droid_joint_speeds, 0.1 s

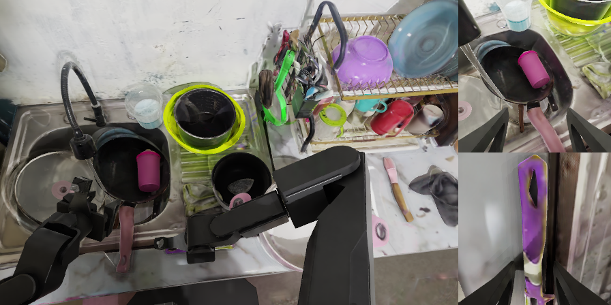R joints -65 28 115 -118 -57 -13 69, 243 -67 14, -1 3 -100, 100 -4 -1, 38. L joints 25 -45 -59 135 32 46 -59, 353 138 154, 69 -32 -65, -42 -91 -1, 60. Camera 119 -74 823, 43 -12 -89, -14 -99 7

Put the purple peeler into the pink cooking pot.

[-0.01, 0.01, 0.01, -0.01, -0.01, 0.01, 0.01, 0.72, 0.00, 0.00, 0.00, 0.00, 0.00, 0.00, 0.00, 0.40]
